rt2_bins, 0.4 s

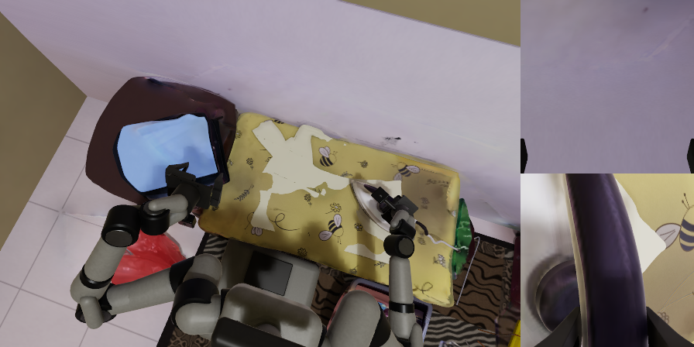R 461 -323 135, 52 2 -86, 79 -40 47, 32. L 275 264 465, 78 4 -62, -3 100 2, 89. Camera 119 58 1181, 27 9 -96, 33 -94 0

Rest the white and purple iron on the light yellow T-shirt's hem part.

0 127 133 114 128 128 132 255 128 128 128 128 128 128 3
